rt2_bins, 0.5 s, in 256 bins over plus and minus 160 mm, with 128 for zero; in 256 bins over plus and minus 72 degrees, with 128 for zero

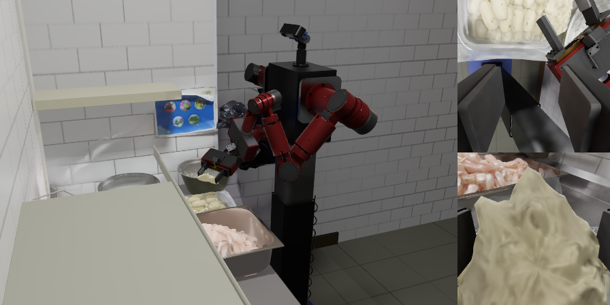R 453 80 177, 74 61 -30, 66 -73 14, 73. L 378 204 296, 5 -51 -86, 11 -85 51, 36. Camera 950 1674 891, -32 -88 -34, -94 35 0

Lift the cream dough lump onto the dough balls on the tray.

0 129 129 118 120 122 131 24 128 128 128 128 128 128 139
